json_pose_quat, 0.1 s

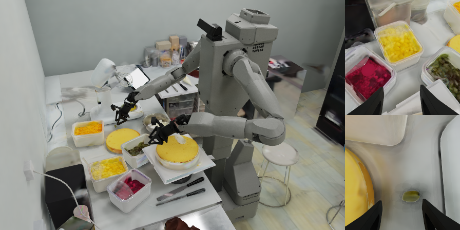R 655 -290 62, 61 2 -79, 1 -100 -2, 47. L 569 264 295, 76 -31 -57, -38 -93 0, 44. Camera 900 1491 1321, -29 -77 -56, -94 35 0
{"right": {"position": [0.655, -0.290, 0.062], "rotation": [0.009, -0.946, -0.001, -0.324], "gripper": 0.047}, "left": {"position": [0.569, 0.264, 0.295], "rotation": [0.091, 0.869, -0.170, 0.456], "gripper": 0.044}}

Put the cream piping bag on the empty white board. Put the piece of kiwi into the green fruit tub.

{"right": {"position": [0.662, -0.295, 0.059], "rotation": [0.009, -0.945, -0.005, -0.326]}, "left": {"rotation": [0.090, 0.869, -0.171, 0.456], "gripper": 0.046}}
